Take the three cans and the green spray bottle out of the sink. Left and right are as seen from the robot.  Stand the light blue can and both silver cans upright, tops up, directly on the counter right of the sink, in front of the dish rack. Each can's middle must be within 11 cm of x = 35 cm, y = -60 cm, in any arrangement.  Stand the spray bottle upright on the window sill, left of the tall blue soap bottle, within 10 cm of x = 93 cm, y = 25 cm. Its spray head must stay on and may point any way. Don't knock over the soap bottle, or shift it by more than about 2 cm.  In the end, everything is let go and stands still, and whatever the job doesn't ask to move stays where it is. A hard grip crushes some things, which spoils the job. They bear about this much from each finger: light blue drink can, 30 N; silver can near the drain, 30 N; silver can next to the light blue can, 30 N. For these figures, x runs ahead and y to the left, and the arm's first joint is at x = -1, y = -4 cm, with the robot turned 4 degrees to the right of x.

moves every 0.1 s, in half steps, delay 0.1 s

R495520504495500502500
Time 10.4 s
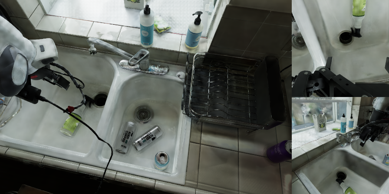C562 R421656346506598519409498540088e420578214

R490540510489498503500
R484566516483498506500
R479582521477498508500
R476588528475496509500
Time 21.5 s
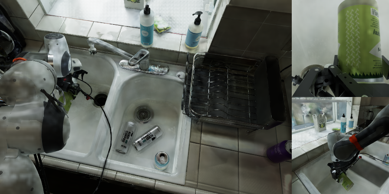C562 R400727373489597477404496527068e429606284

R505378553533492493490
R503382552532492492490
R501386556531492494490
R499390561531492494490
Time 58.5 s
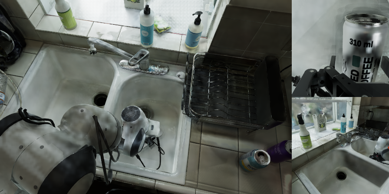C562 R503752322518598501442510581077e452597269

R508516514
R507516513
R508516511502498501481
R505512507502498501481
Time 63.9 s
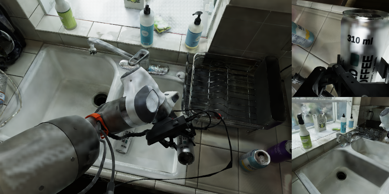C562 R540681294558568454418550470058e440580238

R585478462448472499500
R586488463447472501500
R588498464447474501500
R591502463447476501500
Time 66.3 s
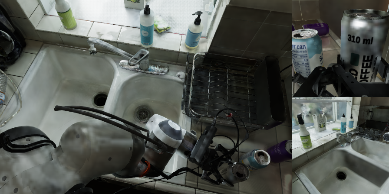C562 R579684270584514448448501415058e455590256

R516524504
R516524504
R514524503
R512522502
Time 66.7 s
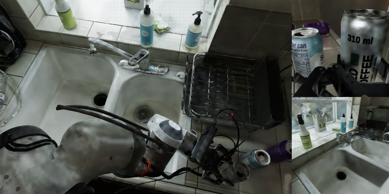C562 R580685270585514449448501415058e455591257

R510516503
R505508503
hold
hold
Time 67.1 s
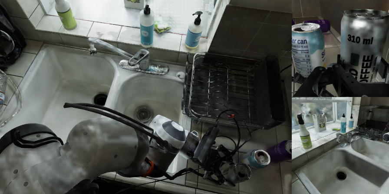C562 R582687270585515449448500414058e457592258

R496500500
R496500500
R494500499
R495500497
R495500497
R495498497
R496498498
R496498498
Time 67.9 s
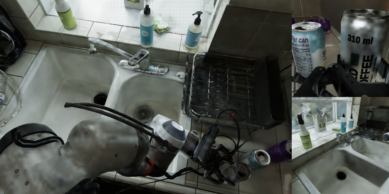C562 R582688271584516449448500414058e457592258

R496498498
R496498498
R496498498
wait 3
R498498499500500500530
R499500497500500500530
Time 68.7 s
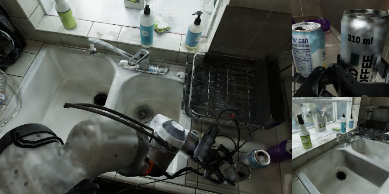C562 R582688271584516449448500415059e457592258

R499500497500500500528
R499498497500500500518
R500498500500500500508
hold
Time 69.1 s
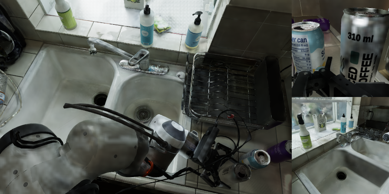C562 R582688270584516448448499415088e456592258

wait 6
R483496511502502501500
R466490520505504503500
R441490532512508507500
R424488538518512510500
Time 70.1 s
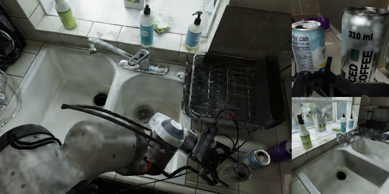C562 R579688272583519448447500415088e455591257

R414492540520514513500
R412498540524516515500
R412506536527518517500
R414514532528520520500
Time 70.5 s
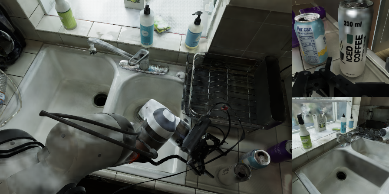C562 R568688279578532445441506420088e451588254

R415520531530520521500
R416524532530522521500
R418528533531522522500
R419532535533522523500
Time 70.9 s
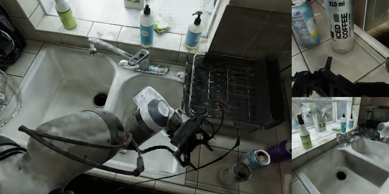C562 R555691285567549444431511428088e448586251

R422534537536522522500
R424536538538522523500
R424538538538522523500
R424538538537522525500
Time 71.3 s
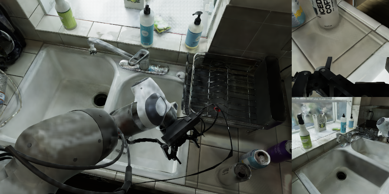C562 R543696291553566447422514439088e446584249

R422540537537524525500
R422540537537526525500
R424540538536528526484
R425542536536530526484
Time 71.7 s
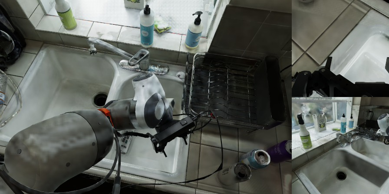C562 R530701297536582455413513453087e444583246

R427542537533532527487
R428544536531534526500
R430546537527534526500
R431550538524536527500
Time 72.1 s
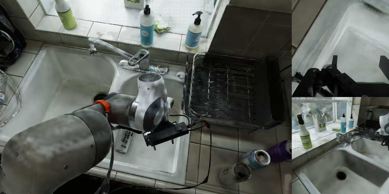C562 R518707303517593466405506470072e444583245

R433554539521536528500
R438558539520538529500
R439564540519538528500
R442568539517538528500
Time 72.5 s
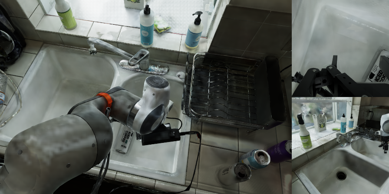C562 R506712309496597477401494488072e444583246

R442572539515538527500
R442572539515536527500
R443574537515536527500
R446574536513536526500
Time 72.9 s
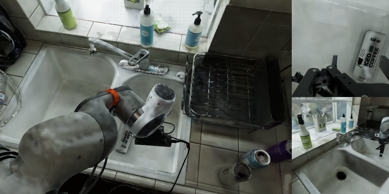C562 R496720316478597489402479505072e447585250

R465558522508526518500
R471556520507524516500
R472552519507522516500
R471552520508522514500
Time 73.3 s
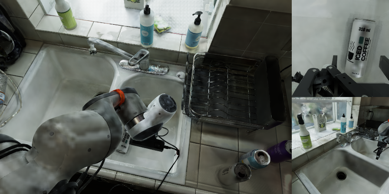C562 R489727320467594500407467517072e449587253

R480544512504516509500
R484542507502512508500
R487540507502510505500
R490540506502510505500
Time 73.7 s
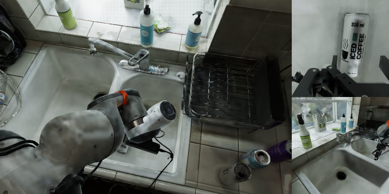C562 R485731322461592506411461522072e450588255

R491540504502510505500
R492538502502508505500
R493536501500508504500
R495536502501508503500
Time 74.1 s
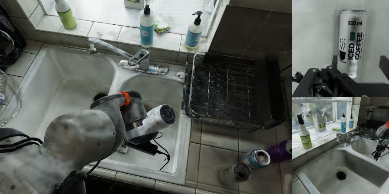C562 R482733324459591510413458524072e451589257

R495534502501508503500
R496530500499506502500
R499526497
R502524496
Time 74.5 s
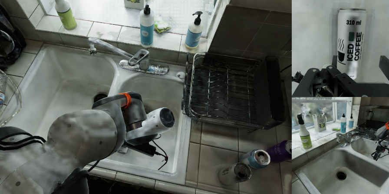C562 R481735324458590512414456526072e452590257

R504522497
R504520497
R504518497
R503514499
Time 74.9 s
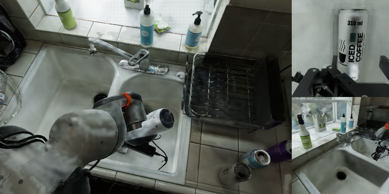C562 R481737324458590512414456527072e452590258

R502508501
R503502504
R502498505
R502496505
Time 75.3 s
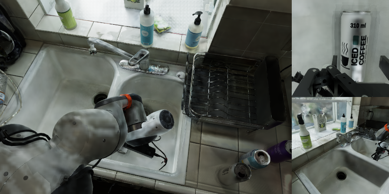C562 R481738323458590511414456528072e453591259

R503496504
hold
hold
hold
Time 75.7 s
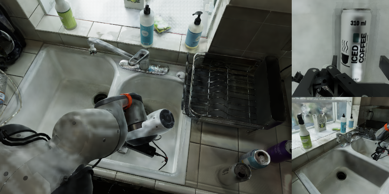C562 R482738324458590512414457527072e453591259

hold
R495506504501500503500
R492514510
R491522516502500505500
R491526520503500506500
R488536518
R486542513
